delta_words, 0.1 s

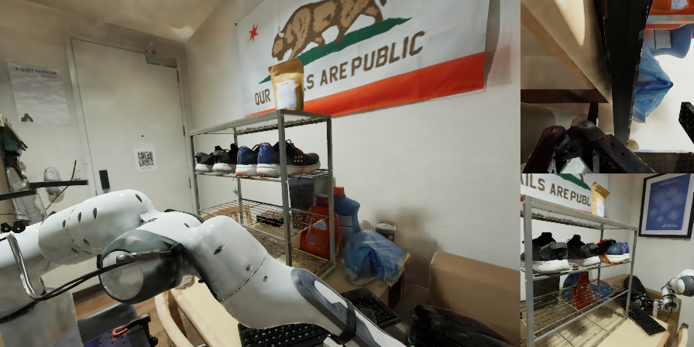R 251 496 522, 31 6 95, 4 -100 5, 78. Camera 527, -1 12 99, 100 7 0

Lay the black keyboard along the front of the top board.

R right 2 up 3 away 2 tipnear 1 tipleft 1 open 1
